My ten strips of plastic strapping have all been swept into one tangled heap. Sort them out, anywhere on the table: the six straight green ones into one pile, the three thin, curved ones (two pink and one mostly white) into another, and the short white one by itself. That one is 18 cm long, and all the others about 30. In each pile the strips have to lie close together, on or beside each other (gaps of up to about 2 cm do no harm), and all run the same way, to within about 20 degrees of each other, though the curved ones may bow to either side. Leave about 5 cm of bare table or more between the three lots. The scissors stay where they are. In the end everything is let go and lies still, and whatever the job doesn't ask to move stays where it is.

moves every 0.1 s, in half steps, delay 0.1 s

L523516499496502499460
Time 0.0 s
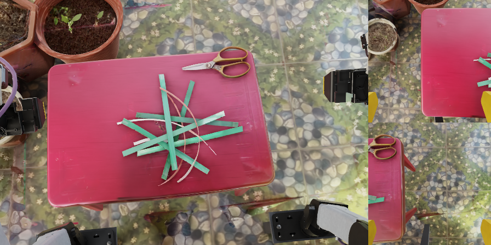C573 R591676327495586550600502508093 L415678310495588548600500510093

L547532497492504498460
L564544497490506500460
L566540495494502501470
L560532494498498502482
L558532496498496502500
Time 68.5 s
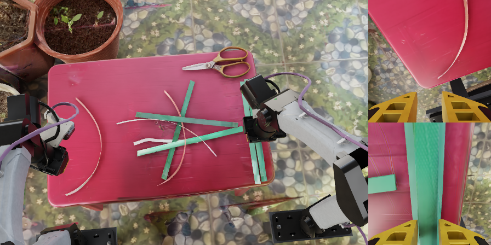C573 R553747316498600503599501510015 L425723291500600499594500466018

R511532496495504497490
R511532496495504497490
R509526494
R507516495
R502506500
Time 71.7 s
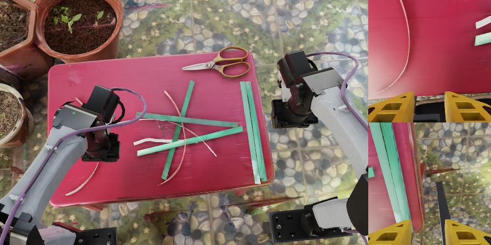C573 R570728320500600500600500504026 L455729298499600496600501501024

R503468484498488500500 L585512546507452497500
R498470487500490500500 L585514546507452497500
R498470491502492500500 L587514544507454497500
R497472493502494500500 L587514542507454497500
R497476495 L588514540505454497500
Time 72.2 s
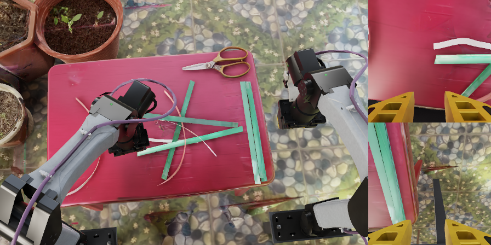C573 R572725319500600499600500506026 L471732304499600497597502525024

R499484496 L588516540505454497500
R499494496 L588516538504454499500
L589518534502456498500
L587516534502456498500
L583516531502456498500
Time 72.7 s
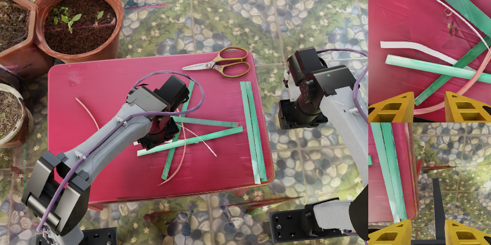C573 R571723318500600499600500508026 L489735311500600500587500549024

L578514526500458500500
L567512520498462502500
L553512513495468503500
L526512501493476505500
L517512495493480507500
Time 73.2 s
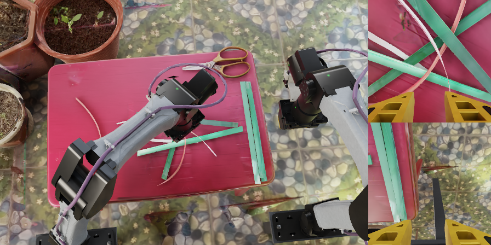C573 R571723318500600499600500508026 L503736318503600503576495565024

L516512493493484507500
L519512496493486507500
L517514495493488507500
L513516495493488507500
L511516494493488507500
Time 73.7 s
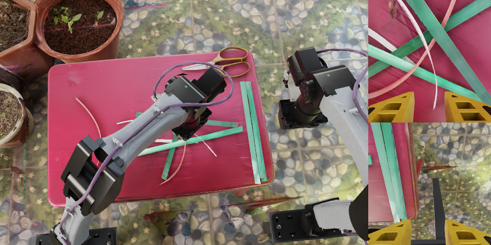C573 R571723318500600499600500508026 L507736319503600503571495570024

L513516495493490507500
L513514495493490507500
L508514491492492509500
L500516490492496509500
L496516489492498509500
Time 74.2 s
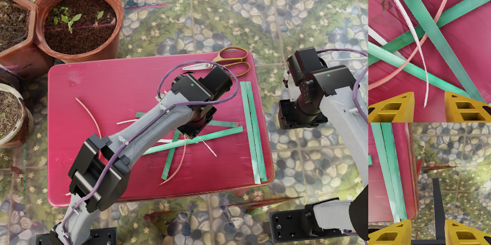C573 R571723318500600499600500508026 L510736319503600503568495573024

L494516489493498507500
L496516489493498507500
L496516489493498507500
L498514491494498507500
L499508494
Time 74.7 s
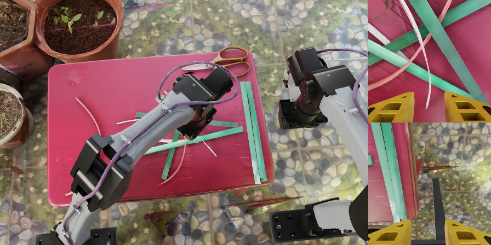C573 R571723318500600499600500508026 L510737319501600501567498574024

hold
hold
hold
hold
hold
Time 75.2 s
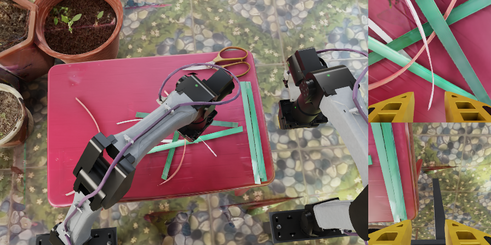C573 R571723318500600499600500508026 L510738318500600499567501574024

L502520500500496498500
L504538501500492498500
L502540500500492500500
L506548501500492498500
L509548504503492496500
L509548504503492496500
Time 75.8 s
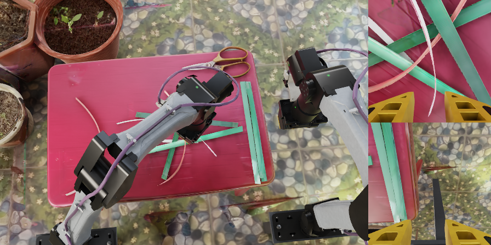C573 R571723318500600499600500508026 L509742317499600498563502577024

L511546504503492496500
L511536506503494496500
L509532506
L507532506
L505534503
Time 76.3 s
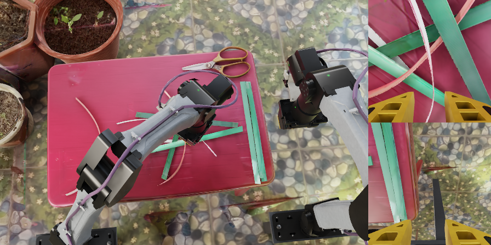C573 R571723318500600499600500508026 L510746318499600499561502579024

L504538503
L504538503
L505530503
L505524503
L504520503
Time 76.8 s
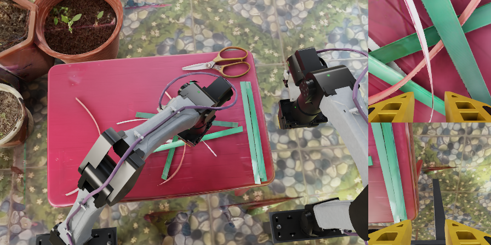C573 R571723318500600499600500508026 L510749318499600498561502580024

L504518503
L504518501
L504514501
L504510503
L502506500
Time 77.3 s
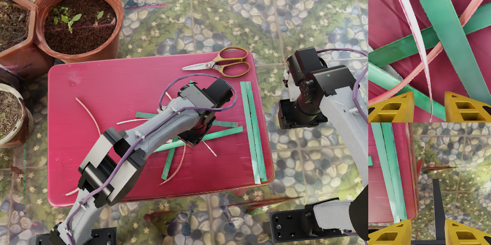C573 R571723318500600499600500508026 L510751318500600499561501580024

hold
hold
hold
hold
L498500500500500500476
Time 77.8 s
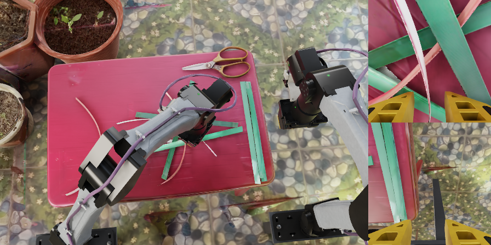C573 R571723318500600499600500508026 L510751318500600500561500580024

L498500500500500500476
L500498500500500500494
hold
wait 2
L500474500
L500448500
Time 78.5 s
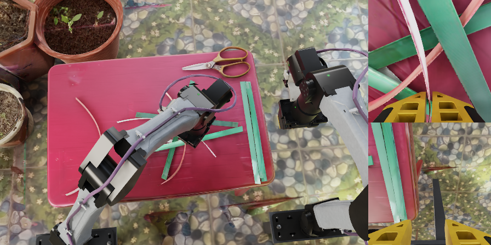C573 R571723318500600499600500508026 L510752318500600500561500580001

L500426502
L500404502
L496420497
L491440492
L488458489
